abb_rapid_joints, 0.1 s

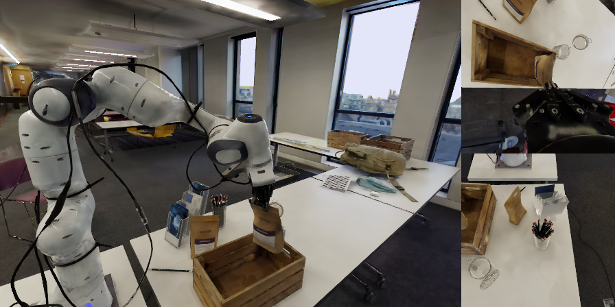R joints -12 -3 -14 -124 18 135 40, 549 -226 332, 33 8 -94, 91 21 34, 3. Camera 35 -720 720, 57 78 -27, 81 -58 2
MoveAbsJ [-12.1,-3.1,-14.1,-123.6,17.9,135.1,39.9], vmax, fine, tool0;
g_MoveTo 2.7;

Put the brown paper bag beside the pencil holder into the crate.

MoveAbsJ [-12.1,1.2,-14.1,-128.5,23.8,143.7,34.5], vmax, fine, tool0;
g_MoveTo 0.2;
